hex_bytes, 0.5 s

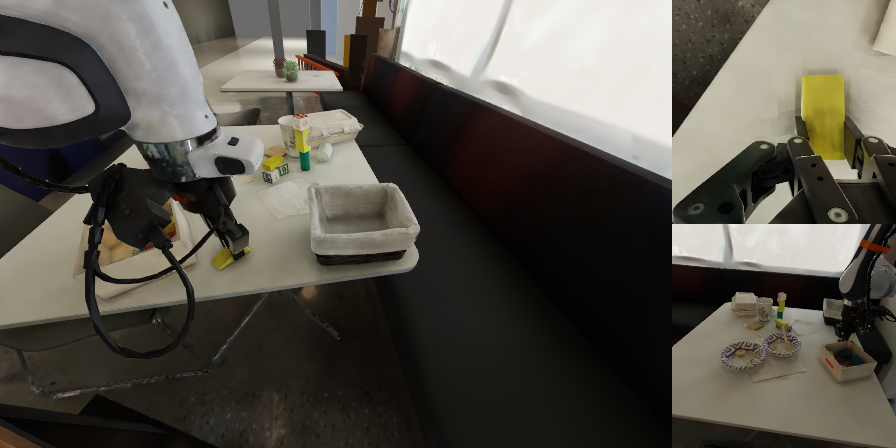R -182 313 254, -1 100 0, -75 0 66, 29. Camera 329, 2 69 72, 100 -3 0

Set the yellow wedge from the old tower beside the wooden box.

8017FE80380080080052B
